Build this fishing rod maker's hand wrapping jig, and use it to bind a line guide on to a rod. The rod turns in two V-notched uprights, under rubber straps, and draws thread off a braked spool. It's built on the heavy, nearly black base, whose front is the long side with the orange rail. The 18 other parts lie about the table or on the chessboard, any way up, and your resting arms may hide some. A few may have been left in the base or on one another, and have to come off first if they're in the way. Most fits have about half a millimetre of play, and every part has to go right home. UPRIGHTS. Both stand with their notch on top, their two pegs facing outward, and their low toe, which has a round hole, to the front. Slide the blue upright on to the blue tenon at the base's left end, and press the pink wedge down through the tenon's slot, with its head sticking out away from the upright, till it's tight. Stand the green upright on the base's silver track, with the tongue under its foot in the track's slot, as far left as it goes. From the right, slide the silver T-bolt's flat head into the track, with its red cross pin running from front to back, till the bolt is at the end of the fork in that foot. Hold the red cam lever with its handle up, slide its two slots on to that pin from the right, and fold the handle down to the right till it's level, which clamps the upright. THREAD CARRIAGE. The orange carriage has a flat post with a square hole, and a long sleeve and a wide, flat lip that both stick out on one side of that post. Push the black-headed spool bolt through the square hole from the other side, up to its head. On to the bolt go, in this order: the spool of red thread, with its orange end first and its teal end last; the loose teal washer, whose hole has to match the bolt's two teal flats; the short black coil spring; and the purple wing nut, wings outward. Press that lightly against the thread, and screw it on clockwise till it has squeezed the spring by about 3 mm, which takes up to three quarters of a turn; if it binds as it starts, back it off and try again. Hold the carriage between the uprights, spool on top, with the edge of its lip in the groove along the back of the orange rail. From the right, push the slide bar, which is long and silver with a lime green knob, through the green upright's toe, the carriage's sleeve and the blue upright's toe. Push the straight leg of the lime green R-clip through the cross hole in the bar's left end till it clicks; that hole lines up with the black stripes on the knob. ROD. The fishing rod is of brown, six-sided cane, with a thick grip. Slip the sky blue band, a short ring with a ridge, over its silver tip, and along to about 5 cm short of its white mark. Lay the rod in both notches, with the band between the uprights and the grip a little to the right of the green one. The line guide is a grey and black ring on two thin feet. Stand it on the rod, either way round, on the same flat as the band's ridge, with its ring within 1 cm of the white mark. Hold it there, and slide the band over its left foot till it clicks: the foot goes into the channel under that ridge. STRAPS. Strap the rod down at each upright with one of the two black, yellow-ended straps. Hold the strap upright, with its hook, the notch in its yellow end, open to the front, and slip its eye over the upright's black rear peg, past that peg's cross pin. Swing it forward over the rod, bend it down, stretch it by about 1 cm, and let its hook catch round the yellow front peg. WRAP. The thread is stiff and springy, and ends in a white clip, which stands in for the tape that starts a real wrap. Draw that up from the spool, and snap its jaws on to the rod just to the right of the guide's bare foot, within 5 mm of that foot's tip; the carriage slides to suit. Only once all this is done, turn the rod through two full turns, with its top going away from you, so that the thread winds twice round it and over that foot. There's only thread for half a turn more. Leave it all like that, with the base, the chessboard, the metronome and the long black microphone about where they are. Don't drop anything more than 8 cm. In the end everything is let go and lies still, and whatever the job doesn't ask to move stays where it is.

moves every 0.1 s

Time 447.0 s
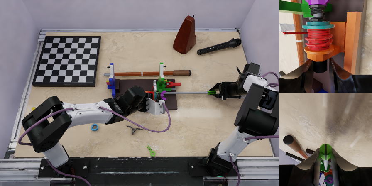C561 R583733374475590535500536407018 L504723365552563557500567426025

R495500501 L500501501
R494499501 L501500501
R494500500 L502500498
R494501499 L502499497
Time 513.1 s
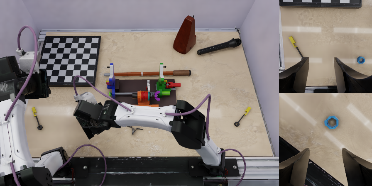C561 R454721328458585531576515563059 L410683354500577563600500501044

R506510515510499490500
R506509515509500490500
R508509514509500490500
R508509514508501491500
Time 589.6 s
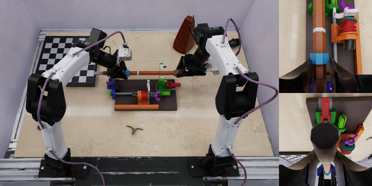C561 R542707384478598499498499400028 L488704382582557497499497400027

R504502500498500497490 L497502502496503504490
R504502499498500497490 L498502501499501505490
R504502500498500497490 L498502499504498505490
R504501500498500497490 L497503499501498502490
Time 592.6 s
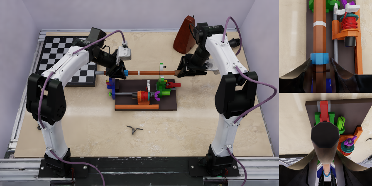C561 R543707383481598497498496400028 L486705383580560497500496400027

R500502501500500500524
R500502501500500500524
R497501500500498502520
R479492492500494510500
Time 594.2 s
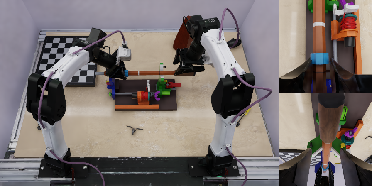C561 R539699384486599501503502400051 L486705383581559497499495400027

R476481467498476507500
R477479467500473508500
R478477467502472508500
R478478467502472508500
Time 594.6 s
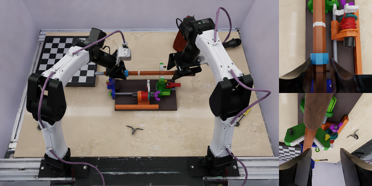C561 R533696376485599497531502405051 L486705383581559497499495400027

R479481467502471508500
R480486467501471508500
R481489467500471508500
R482492467499471508500
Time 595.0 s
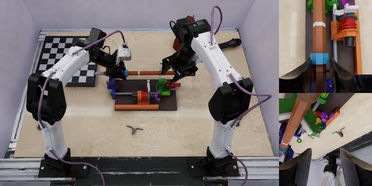C561 R528693368483599497556507418051 L486705383581559497499495400027

R483493467499471508500
R483494467500471508500
R484494467500471508500
R485494468501471508500
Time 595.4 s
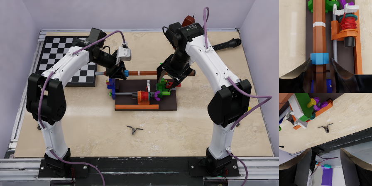C561 R525693361483598493575509434051 L486705383581559497499495400027

R485494470501471509500
R486496472501472509500
R486497473500472509500
R485498474500472509500
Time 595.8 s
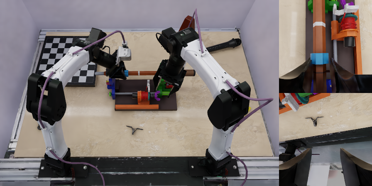C561 R522694352483598490591512461051 L486705383581559497499495400027

R485499475501471510500
R485500475501471510483
R486499476501472511483
R486499477502472511487
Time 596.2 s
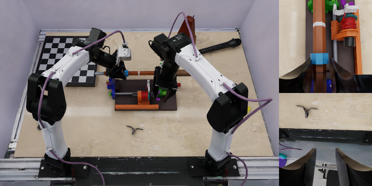C561 R520695346483598487598516489035 L486705383581559497499495400027

R486500478501472511500
R485500479501472511500
R485501480501471511500
R485502480501472511500
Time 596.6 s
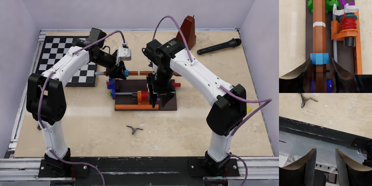C561 R517697341482597485597520517034 L486705383581559497499495400027

R486502480501472512500
R486501481500472512500
R486501482500472512500
R485502483500471512500
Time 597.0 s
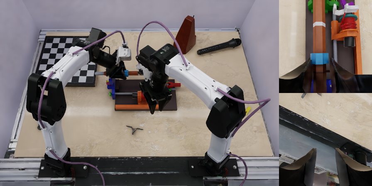C561 R515699337482597483587524543034 L486705383581559497499495400027

R486503482500471512500
R486504482499471512500
R486504483499472512500
R485503484499472513500
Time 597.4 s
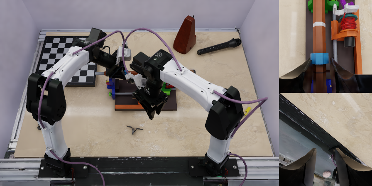C561 R513701333482596480572526564034 L486705383581559497499496400027

R484504485499472513500
R484504485498472513500
R484504485498472513500
R484505486498472512500
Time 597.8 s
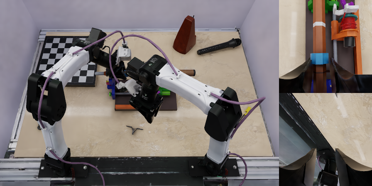C561 R511703331482596478547528584034 L486705383581559497499496400027

R484507486497471512500
R484508486497471512500
R484510486496471511500
R483512487496472511500
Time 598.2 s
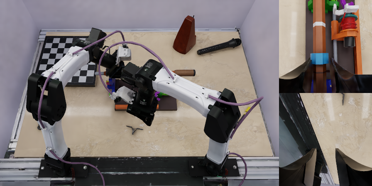C561 R508704329481595477523528593034 L486705383581559497499496400027

R483512487496472511500
R482514488495472510500
R483516488495471510500
R482516488494471510500
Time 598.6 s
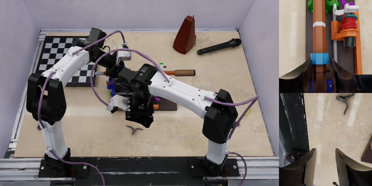C561 R505707328482595474491525596034 L486705383581559497499496400027

R482516489494471510500
R482515489494472511500
R482516489494472511500
R482516489494472511500
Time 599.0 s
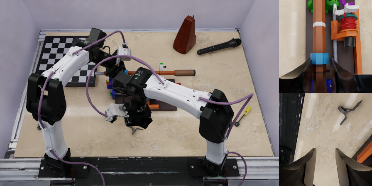C561 R502710328483594471464521591034 L486705383581559497499496400027

R483516488494471511500
R484518488493471510500
R485518489493471510500
R485519490493471510500
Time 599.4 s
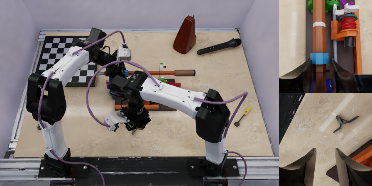C561 R498713328485594468439516577034 L486705383581559497499496400027

R485519490493472511500
R487520491493472511500
R488520492492472511500
R489521493492472511500
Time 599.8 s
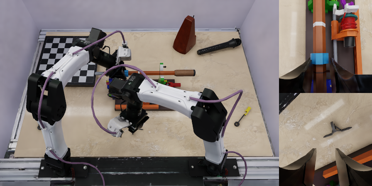C561 R495717329486593466419509558034 L486705383581559497499496400027

R489521494492473510500
R491518493491480508500
R493516494491484507500
R495514494491488506500
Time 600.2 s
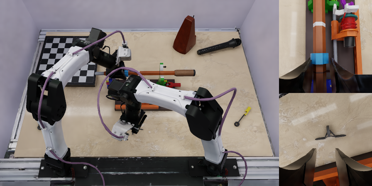C561 R493721330489592464408503538034 L486705383581559497499496400027

R496514496491490506500
R498515496491491505500
R498515496490492504500
R498514495490493503500
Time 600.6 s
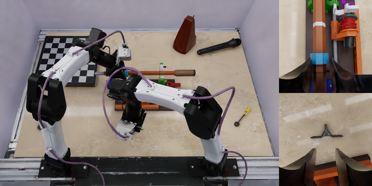C561 R493723332489592463404500528034 L486705383581559497499496400027

R498512493490496503500
R498509492490499502500
R498506491490501502500
R498506490490502501500
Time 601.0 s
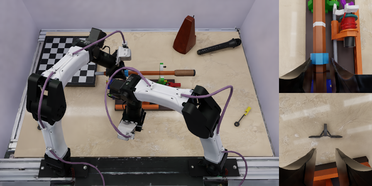C561 R493724332490592462403499523034 L486705383581559497499496400027

R499506490490502501500
R499506490490503501500
R499505490491502500500
R499504491493502500500
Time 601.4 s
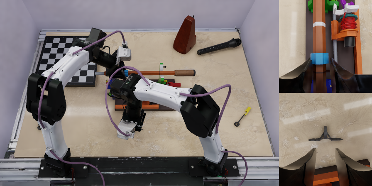C561 R492726331489590458403499525034 L486705383581559497499496400027

R499501492495501500500
R500499494497501500500
R501498496
R502499498
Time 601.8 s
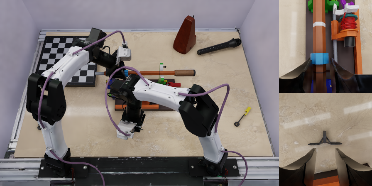C561 R492726330488588455403499525034 L486705383581559497499496400027

R502499499
R502499500
hold
hold
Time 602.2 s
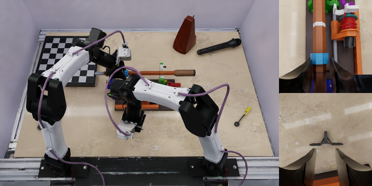C561 R492726330488588455403500525034 L486705383581559497499496400027

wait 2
R499508497500500500500
R498517493
R497517494
R493517496501499502500
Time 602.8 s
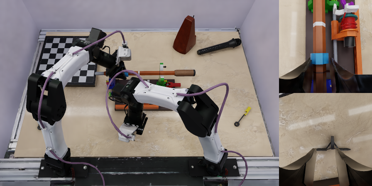C561 R495730327491588453404504526034 L486705383581559497499496400027

R488515497501499504500
R489517497501499504500
R490517496501499503500
R490513498500499503500
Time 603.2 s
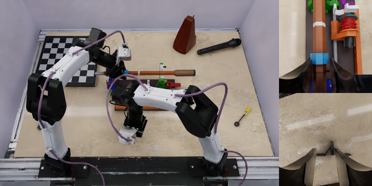C561 R494733326490588454403503526034 L486705383581559497499496400027

R490512499
R491512499
R492513497
R492513497
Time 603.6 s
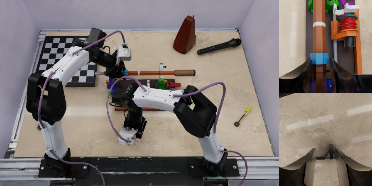C561 R494736326490588454403502526034 L486705383581559497499496400027

R491512497
R491509498
R492507498
R493505499
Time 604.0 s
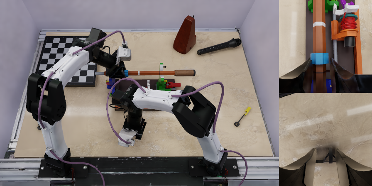C561 R493737326490588454403502526034 L486705383581559497499496400027

R493504499
R493504499
R493504498
R494504499
R496502499
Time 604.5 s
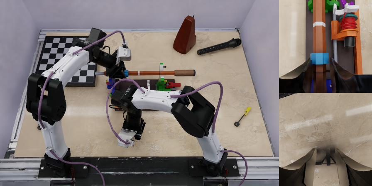C561 R492738325489588453403501525034 L486705383581559497499496400027

R497502500
R498502500
hold
hold
hold
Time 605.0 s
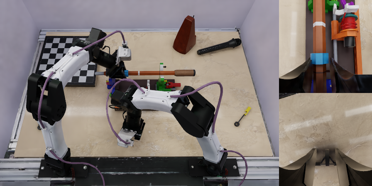C561 R492738325488588453403500525034 L486705383581559497499496400027

R499501500501500500466
R499501500501500500466
R503501500500500498479
R505501501500500498495
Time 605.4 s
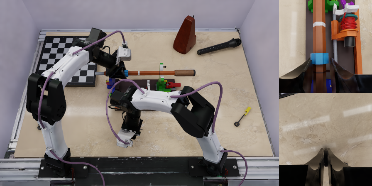C561 R490738325487588454403499525006 L486705383581559497499496400027

R505501500500500498495
R505501500500500498495
R505493501
R504486501
R504478500
R503471501
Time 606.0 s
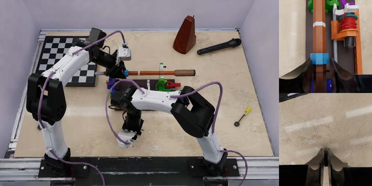C561 R492737324489587452403502525006 L486705383581559497499496400027

R498472504
R497476505503500502495
R497480505503500502495
R497482505503500503495
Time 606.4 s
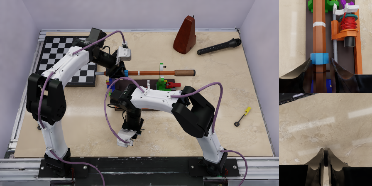C561 R493735324491587451403504525006 L486705383581559497499496400027

R496482505503500503495
R495482506504500504495
R495483506504500504495
R496486505503500504495
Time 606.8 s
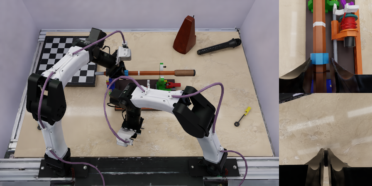C561 R492733325490587452403503525006 L486705383581559497499496400027

R497489503502500503495
R498494502
hold
R500502500
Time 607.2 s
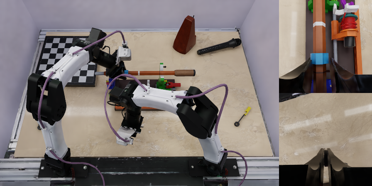C561 R491730325488588454403500525006 L486705383581559497499496400027

R500502500
R500502500
R500502500
R500502500
R500502500
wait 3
R500497503500507504495
R500492506501514509495
R500488508501520513495
R498483510501523517495
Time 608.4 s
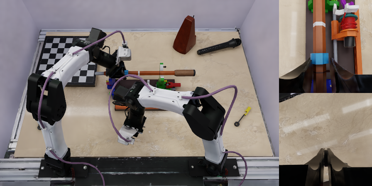C561 R493730326482588457405497532006 L486705383581559497499496400027

R492481513501524519495
R490484513500524520495
R490486514499524520495
R490486517499525520495
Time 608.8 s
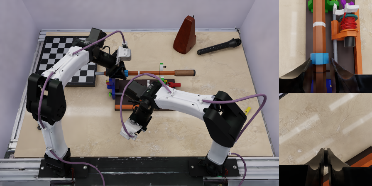C561 R494724330458585467419480555006 L486705383581559497499496400027

R489484520500525521495
R488483521501524521495
R489483522501524522495
R489482524501524522495
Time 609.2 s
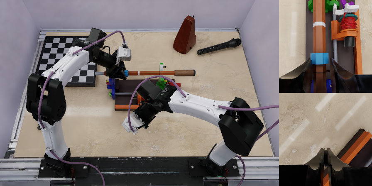C561 R495721336439577482438468571006 L486705383581559497499496400027

R490481526501524522495
R489479527502523522495
R490478528503523523495
R491478529503524522495
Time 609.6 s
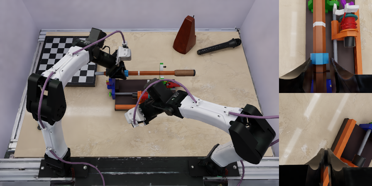C561 R494717341425567497461459582006 L486705383581559497499496400027

R493477531504525522495
R493475534505526522495
R495473535506526522495
R496472536506526522495
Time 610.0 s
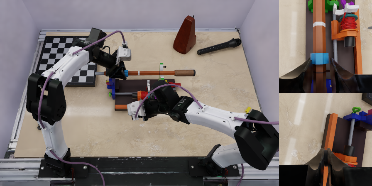C561 R494714348418555516486454588006 L486705383581559497499496400027

R496470536506526523495
R497469535506526523495
R498468534506527523495
R500466534507527524495
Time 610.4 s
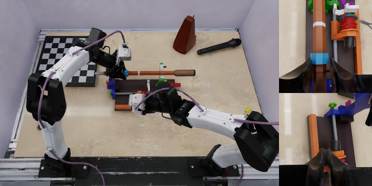C561 R495710355417543536513452587006 L486705383581559497499496400027

R501464533507527524495
R502464532508527524495
R501464530507527524495
R502466529507527524495
